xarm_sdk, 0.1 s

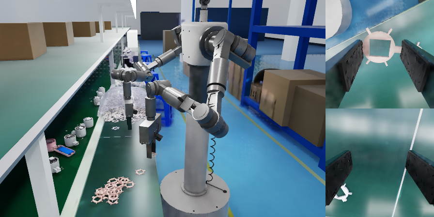R 451 -3 51, -1 -1 -100, 0 100 -1, 63. L 380 392 73, 0 0 -100, 52 86 0, 43. Base. Camera 541 1381 663, -20 -92 -34, -98 21 0
right.set_servo_cartesian([451.4, -3.2, 50.6, -179.7, -0.4, 179.7])
right.set_gripper_position(568)
left.set_servo_cartesian([380.4, 392.0, 73.1, -180.0, 0.2, 148.9])
left.set_gripper_position(392)
base.move(0.0, 0.0, 0.0)

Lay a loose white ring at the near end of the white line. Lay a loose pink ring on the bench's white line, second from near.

right.set_servo_cartesian([519.0, -67.7, 32.5, -179.4, -0.1, 170.1])
right.set_gripper_position(573)
left.set_servo_cartesian([380.5, 391.9, 73.2, -180.0, 0.3, 149.0])
left.set_gripper_position(354)
base.move(0.1, 0.0, 0.0)
